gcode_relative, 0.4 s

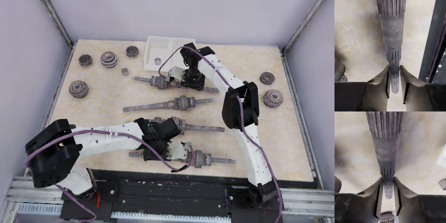R 479 -109 27, 16 2 -99, 98 -10 16, 21. L 141 79 33, -1 -19 -98, -100 4 0, 21. Camera -81 16 840, 46 2 -89, 4 -100 0

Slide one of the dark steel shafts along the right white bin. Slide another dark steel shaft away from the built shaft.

T1 G91 G1 X1.5 Y-0.4 Z0.9 A-0.1 B-0.6 C0.0 S47.6
T2 G91 G1 X0.6 Y-1.4 Z0.4 A-0.1 B-0.2 C0.0 S48.4
